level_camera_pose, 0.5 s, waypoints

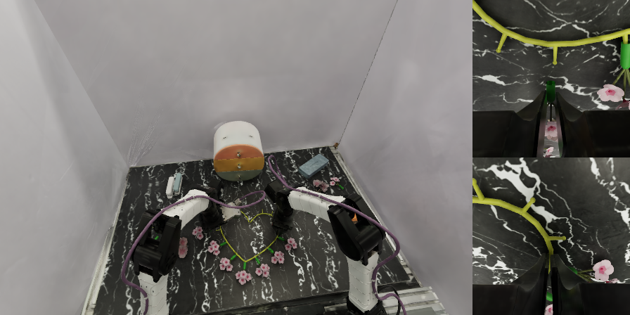R 153 875 426, 5 99 13, 92 0 -40, 5. L -136 859 428, 10 99 4, 32 1 -95, 9. Camera 892, -2 72 70, 100 3 0
R538719356505599513592500460005 L466715357510599504532501405009

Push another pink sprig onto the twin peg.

R538719356505599513592501460000 L469717357515599506530501405000
